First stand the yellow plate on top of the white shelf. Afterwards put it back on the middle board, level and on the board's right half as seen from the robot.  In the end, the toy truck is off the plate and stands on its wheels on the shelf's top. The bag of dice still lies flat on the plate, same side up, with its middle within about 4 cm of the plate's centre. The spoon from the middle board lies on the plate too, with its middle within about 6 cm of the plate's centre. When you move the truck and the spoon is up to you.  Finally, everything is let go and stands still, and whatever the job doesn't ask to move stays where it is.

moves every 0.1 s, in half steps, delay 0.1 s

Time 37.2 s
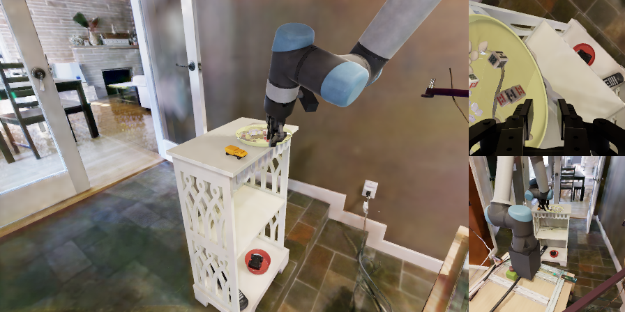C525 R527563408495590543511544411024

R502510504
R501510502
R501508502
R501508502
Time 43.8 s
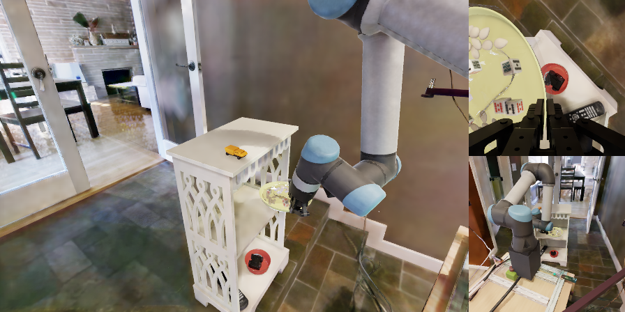C525 R543624404493591541515542410003

R437620615503456501497
R453596589503464501497
R474562556502478499497
R489530523502490499497
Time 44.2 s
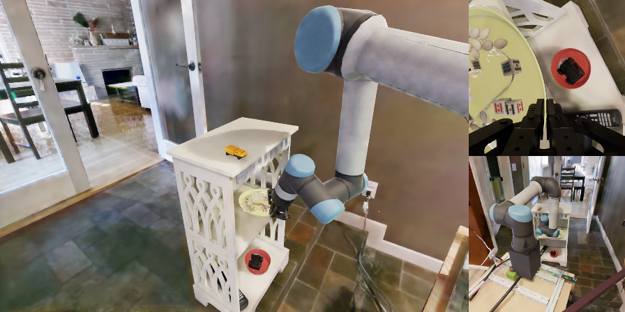C525 R532644423482590540537544418003

R498508505
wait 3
R500502500
R500504500
R500506500
R500506500
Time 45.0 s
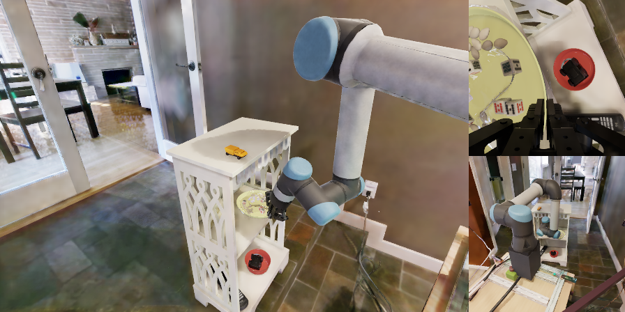C525 R531647425481590539540544419003

R500506500
R500506500
R500506500
R500506500
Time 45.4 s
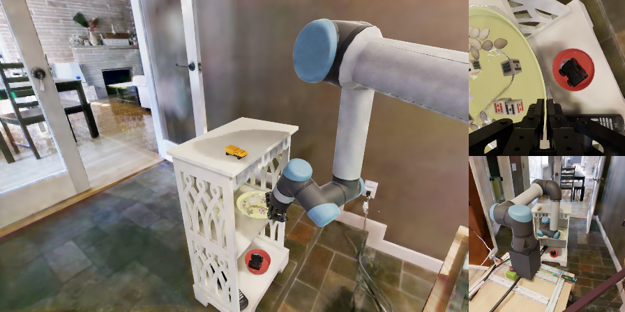C525 R531648425481590539540544419003

R500506500
R500506500
R500500500
R500500500
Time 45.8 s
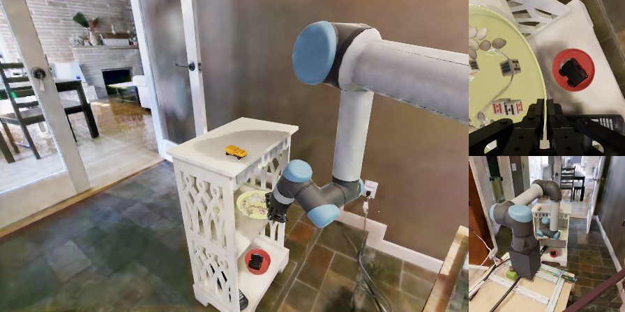C525 R531649425481590540540544419003

hold
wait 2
R500500500500500500540
R500500500500500500540
R500500500500500500540
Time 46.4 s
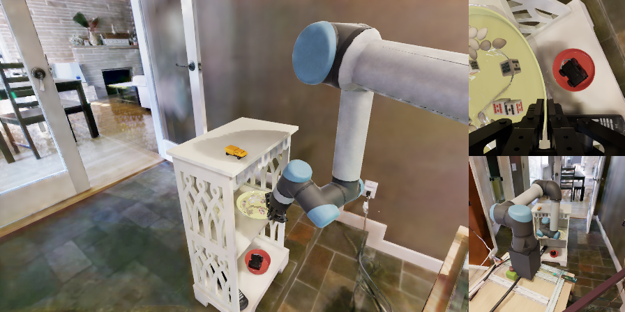C525 R531649425481590540540544419010

R500500500500500500540
R504478487504490496537
R508456476512480492524
R507452474518468487512
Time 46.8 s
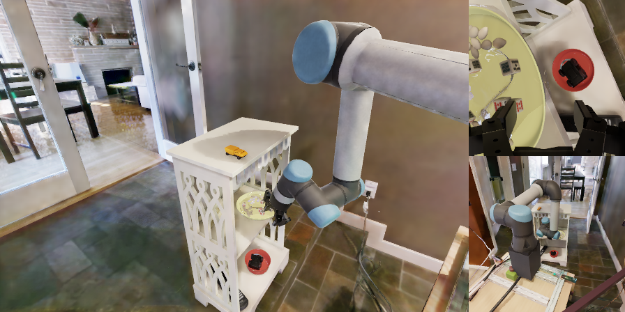C525 R531647424481590540543544421060

R500464482522466487500
R497474486523462484500
R499474485521464485500
R501476484521462485500
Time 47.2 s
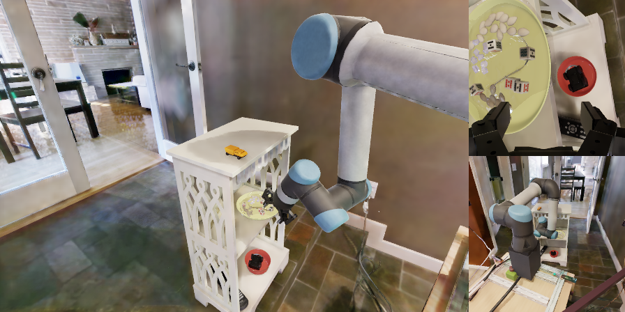C525 R531641420479586547562549439066

R502476481521464485500
R501476479523462484500
R501478479521464485500
R502480481521462485500
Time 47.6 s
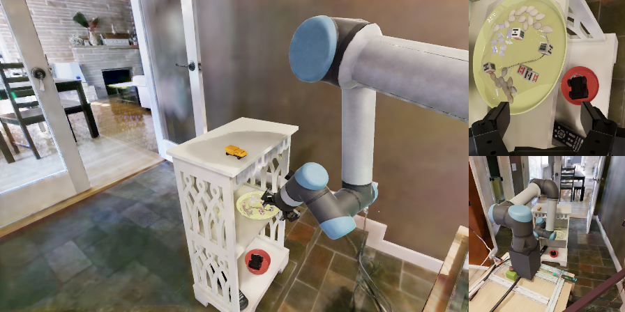C525 R532636417475581554579549463066

R502480481521462485500
R500486487514476488500
R501494493506490495500
hold
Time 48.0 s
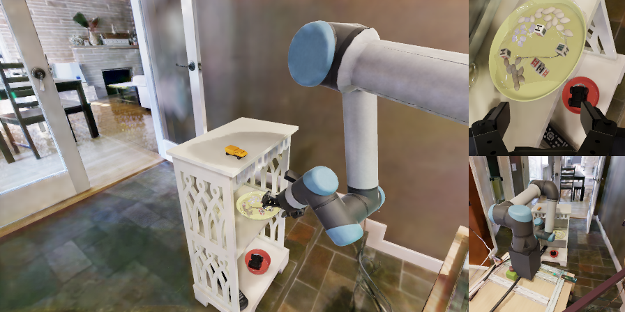C525 R532633415471577557588545484066

hold
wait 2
R494502501502498499500
R479508504504488496500
R459516507511474490500
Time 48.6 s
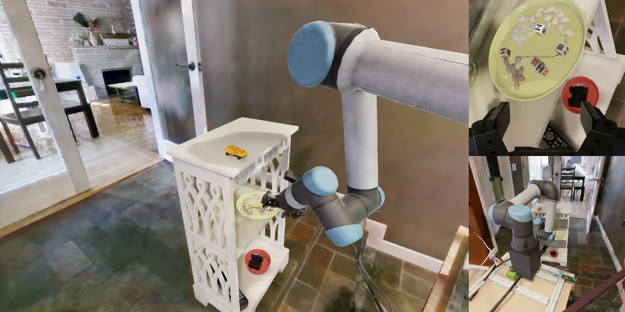C525 R531634415471577557588544486066

R438524511519460484500
R423528512524450481500
R411532509529444478500
R404532506531440478500
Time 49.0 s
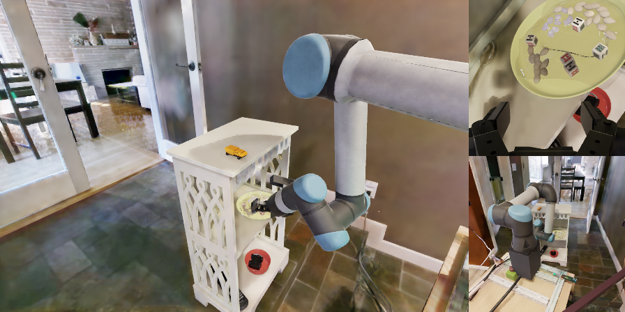C525 R520638416464573558592535514066

R403532502535440476500
R406528500535442476500
R415524496534448478500
R428520494529456483500
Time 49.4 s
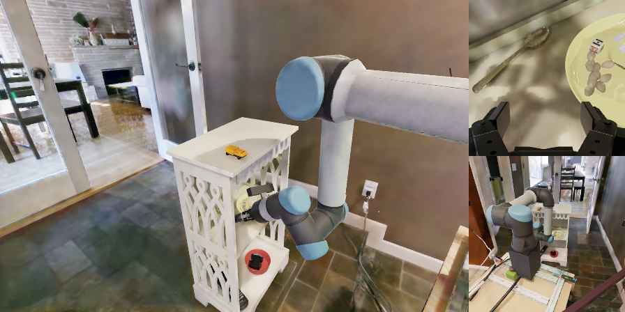C525 R503643417452567557584515552066

R443516493522466487500
R464510496514478493500
R483506497507490496500
R495502498
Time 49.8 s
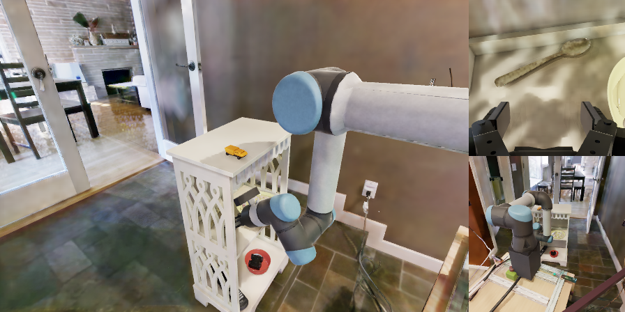C525 R494645416446563556572501569066

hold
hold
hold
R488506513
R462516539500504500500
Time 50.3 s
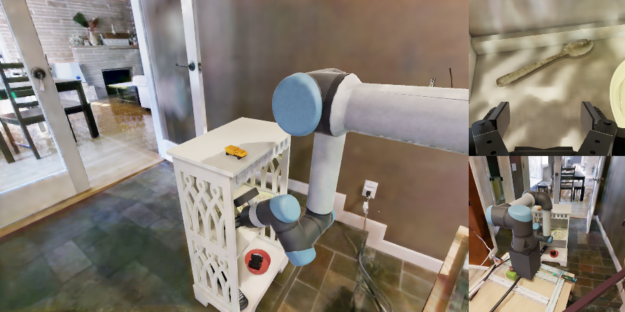C525 R493645416446563556572500569066

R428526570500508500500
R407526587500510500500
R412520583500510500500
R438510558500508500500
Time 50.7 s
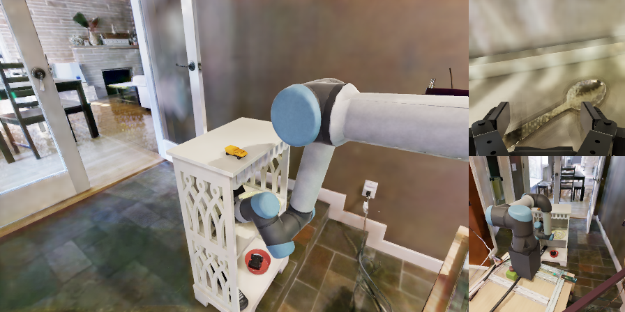C525 R481649428449563558575500566066

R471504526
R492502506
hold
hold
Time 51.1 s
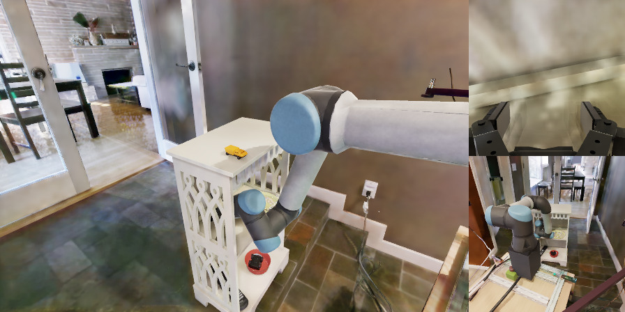C525 R475650434450563560577500564066

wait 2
R513502491
R547502469500496500500
R589498442500494500500
R617484421500490500500
R622470414500492500500
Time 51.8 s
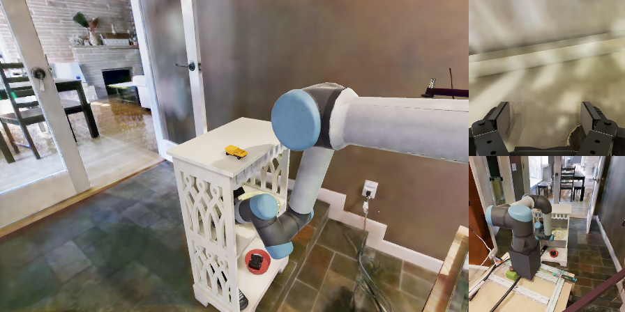C525 R485651426449563558575500566066

R608460421500492500500
R573464445
R531476478
R504488498
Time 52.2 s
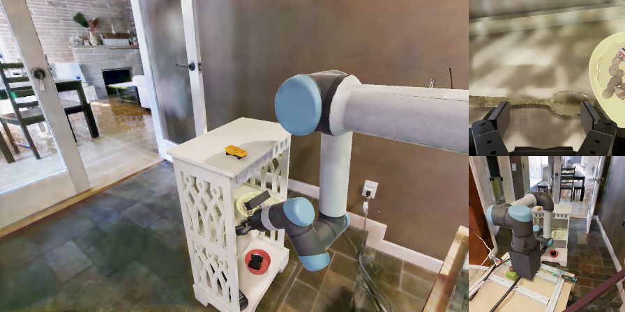C525 R503647413447564556572500569066

R496492506
R498490505
R497490504
R497492504
R497494504
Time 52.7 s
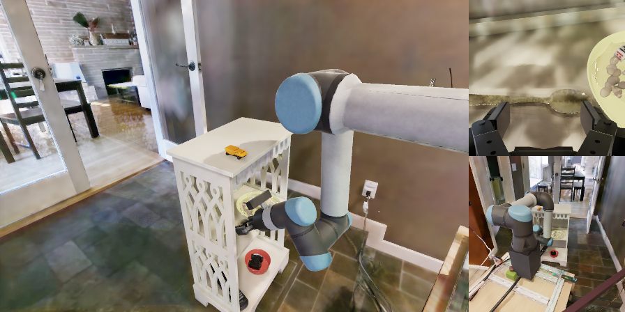C525 R504646412447564556572500569066

R499496503
hold
hold
hold
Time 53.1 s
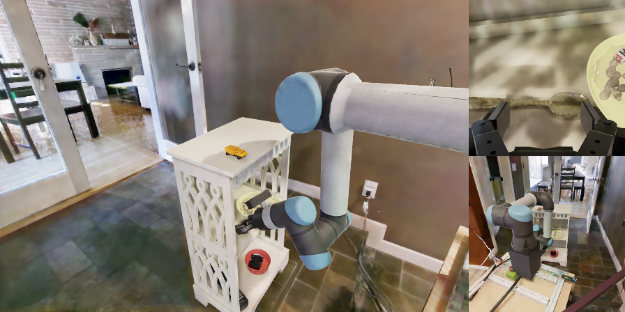C525 R503645413447563556572500569066

R493500499501484502479
R486502498501468502479
R483502497500456500480
R485504496499456498500
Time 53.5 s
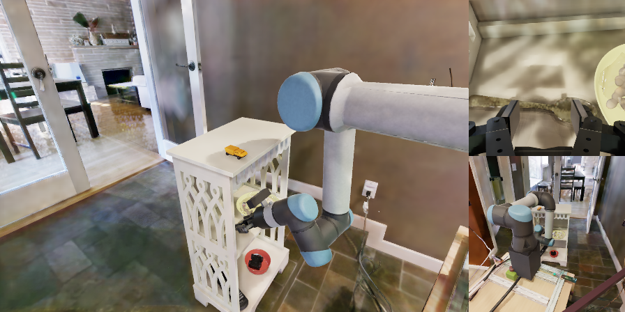C525 R502645413439562549563500577047

R485504496500458500500
R485504496500458500500
R483502497500458500500
R483504497500458500500
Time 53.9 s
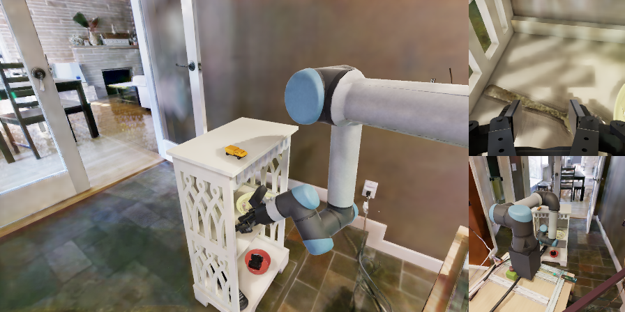C525 R499646412429563531540500592044

R484502499500458500500
R484502499500458500500
R484500499500458500500
R482500500501460502500
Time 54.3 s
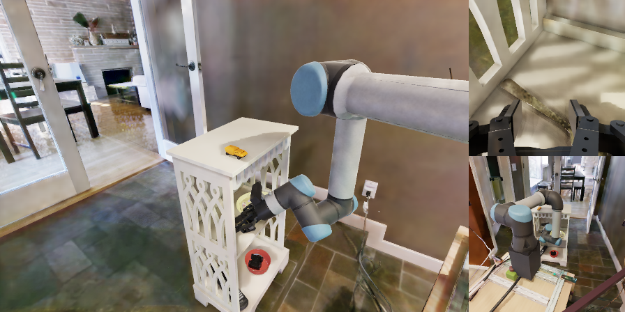C525 R496646411423563510514501599044

R489498501501474502500
R490498503502476499500
R490500503502476499500
R487500502502472499500
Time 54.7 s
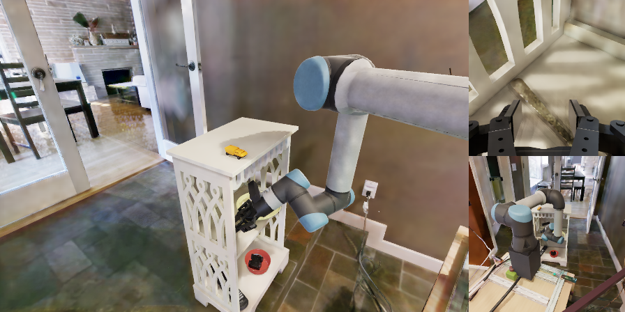C525 R494646411422563496495500600044

R489500501501474502500
R492502502500476500500
R494502501500478500500
R494502501500482500500
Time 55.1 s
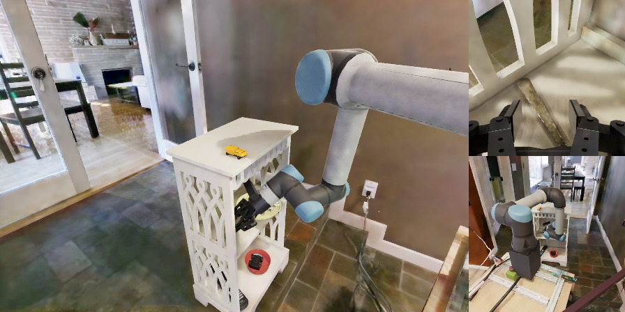C525 R493647410424563483479500598044

R495502503500486500500
R497504504501490502500
R497504504500492500500
R498504501500492500500
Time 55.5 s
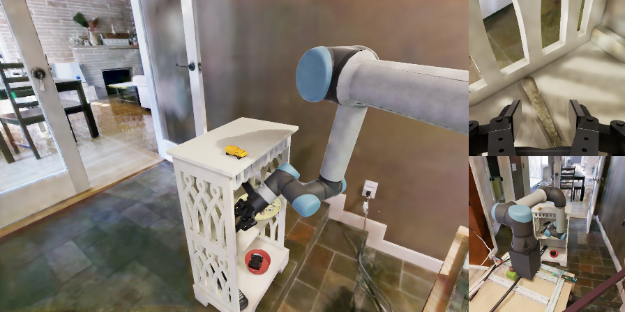C525 R492648410426563477470500595044

R498506501500492500500
R498506501501492502500
R498506501500492500500
R499508498500492500500
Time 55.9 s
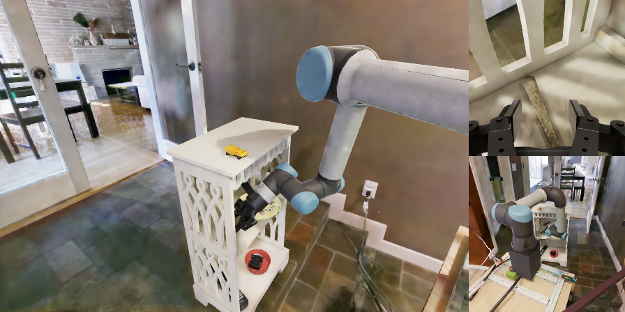C525 R492648411427563473465500594044

R499508498500492500500
R498506501500492500500
R499508498499492498500
R500506500
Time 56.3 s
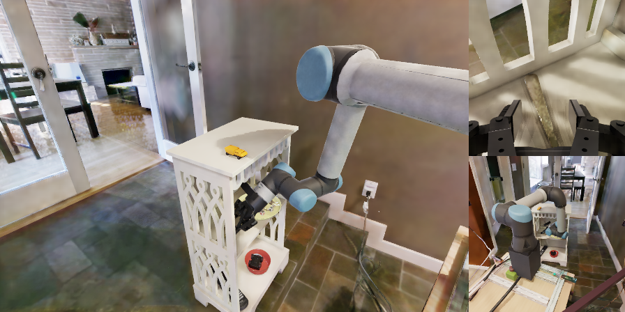C525 R492649410428563469461500592044

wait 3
R500502500
R500504500
R500506500
R500508500
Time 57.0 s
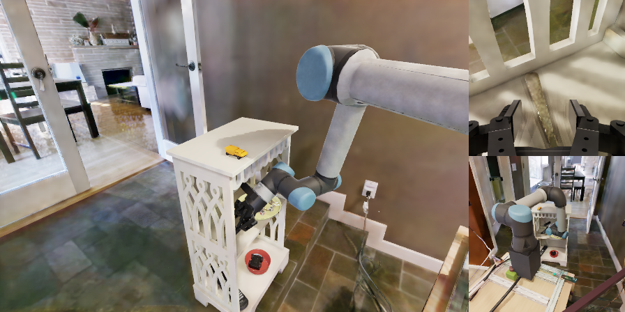C525 R492650411429563468459500591044

R501510497
R502510495
R502510495
R502510495
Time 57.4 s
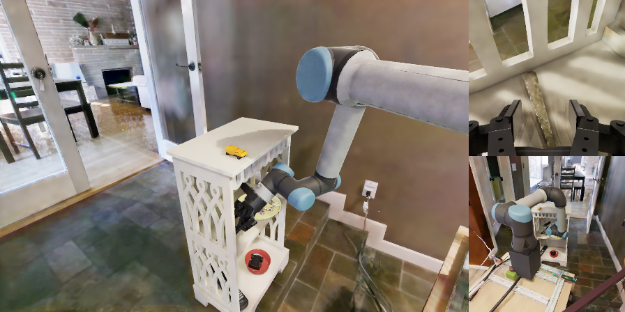C525 R491650411429563469459500591044

R502510495
R502510495
R502508495
R502510495
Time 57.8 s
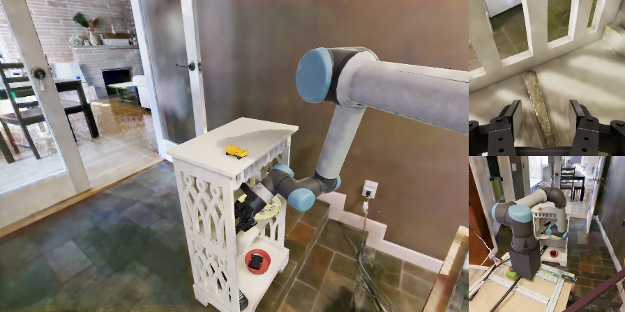C525 R491651411429563469459500591044

R504510494
R504510494
R502508495
R502510495
R502510495
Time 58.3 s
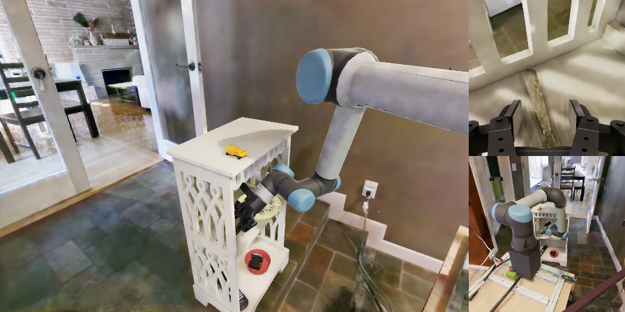C525 R491651411429563469459500591044

R502508495
R500500500
hold
hold
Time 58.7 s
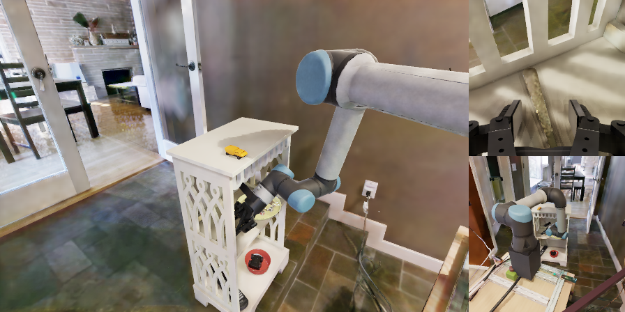C525 R491652411429563468459500591044

hold
R500498500
R500496500
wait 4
R500498500500500500460
R500498500500500500460
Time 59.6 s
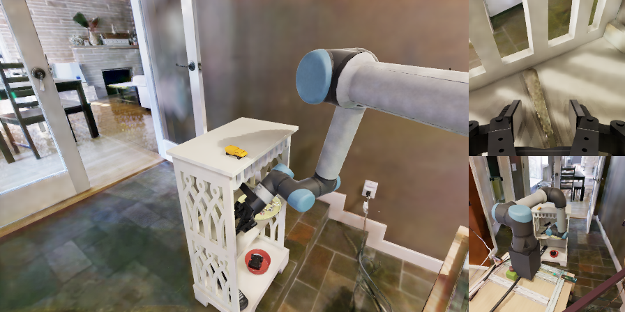C525 R491652411429563468459500591043

R500498500500500500460
R500500500500500500473
R500500500500500500488
R500500500500500500491
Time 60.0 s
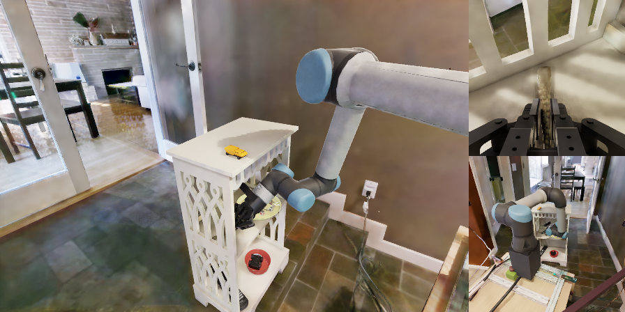C525 R491651411429563468459500591009

R500500500500500500491
R500500500500500500491
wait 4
R502482499500510500491
R504464500501520502491
R506456499501530502491
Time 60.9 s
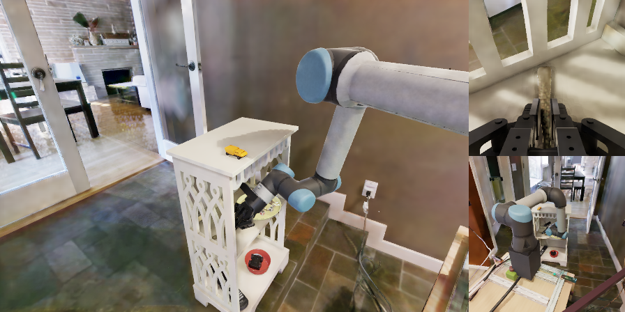C525 R492650411428563471462500593009

R507462501500532500491
R507466501500532500491
R507466501500532500491
R503478501501520502491
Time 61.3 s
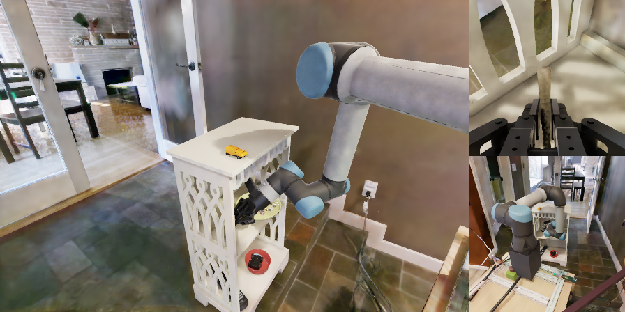C525 R493643411424563486481500598009

R500490500500510500491
hold
hold
hold
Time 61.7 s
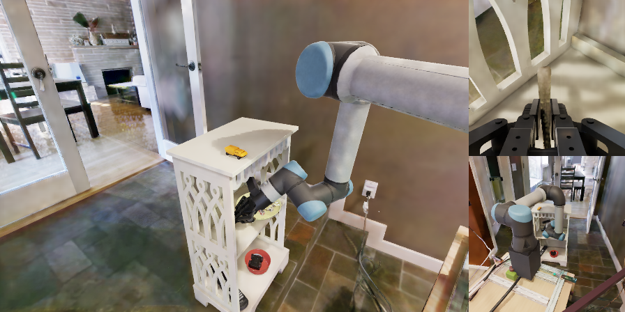C525 R493641411423563491488500599009

hold
R526500547500512500491
R591500649500542500491
R658500734500568500491
R622502671500550500491
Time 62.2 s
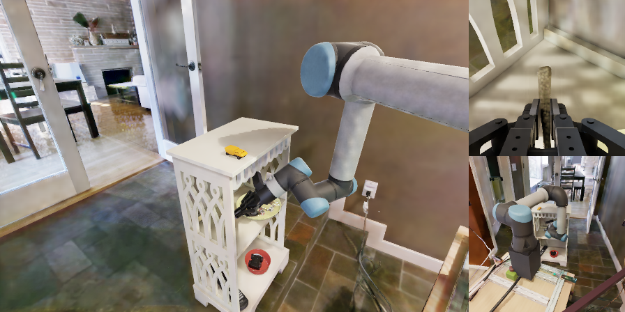C525 R502640426422563503503500600009

R592502611498534501491
R538504539498512501491
R529504530498510501491
R502506499
